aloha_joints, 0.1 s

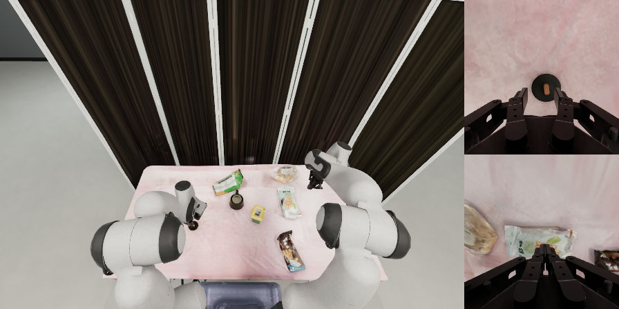R joints -21 15 2 -111 11 122 17, 572 -404 201, -1 19 -98, -100 -6 -1, 1. L joints 24 7 -22 -148 4 153 66, 437 257 73, -3 -1 -100, -92 39 2, 40. Camera -67 40 1153, 68 0 -73, 0 -100 0
[0.414, 0.118, -0.381, -2.586, 0.072, 2.666, 1.156, 0.47, -0.358, 0.269, 0.039, -1.938, 0.199, 2.130, 0.288, 0.02]

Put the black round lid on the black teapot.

[0.409, 0.133, -0.351, -2.624, 0.120, 2.742, 1.082, 0.47, -0.358, 0.269, 0.039, -1.938, 0.199, 2.130, 0.288, 0.00]
